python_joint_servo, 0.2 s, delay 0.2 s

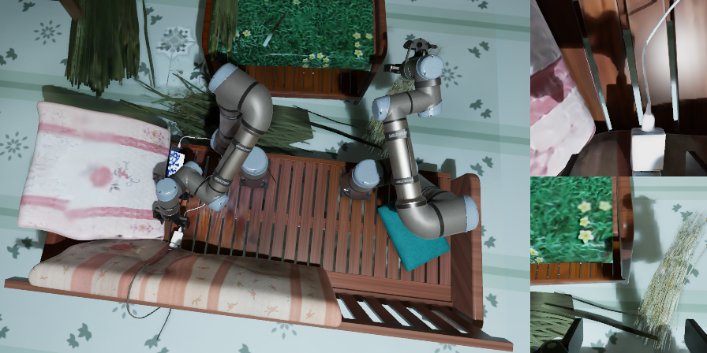R joints -71 -52 -112 -78 83 16, 366 -292 422, 47 2 -88, 2 -100 -1, 88. L joints 59 -79 -136 -35 96 160, -306 547 141, -33 9 -94, -19 -98 -2, 88. Camera -464 137 1750, 25 3 -97, 12 -99 0
right.servo_j([-1.240, -0.914, -1.954, -1.367, 1.442, 0.277])
right.gripper.move(0.088)
left.servo_j([1.033, -1.381, -2.379, -0.618, 1.667, 2.801])
left.gripper.move(0.088)

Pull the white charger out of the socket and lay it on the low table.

left.servo_j([1.063, -1.391, -2.386, -0.600, 1.683, 2.838])
